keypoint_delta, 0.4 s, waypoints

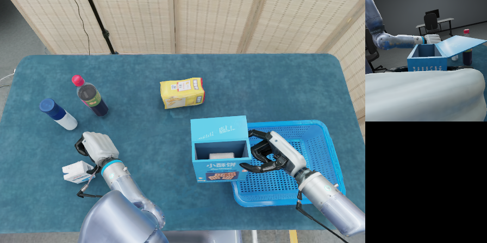R 150 549 128, -100 2 0, 1 21 98, 51, tips -14 90 121, -28 133 141, -30 78 90, -45 81 82, -56 79 62. L -274 679 147, -50 85 -15, -22 4 97, 79, tips 13 79 132, 28 145 141, 27 77 85, 41 83 72, 57 79 64. Camera 838, 1 93 36, 100 -1 0

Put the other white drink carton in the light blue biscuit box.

R640520451510511641526482544t500500500 L478537492481488481502496496i500500500
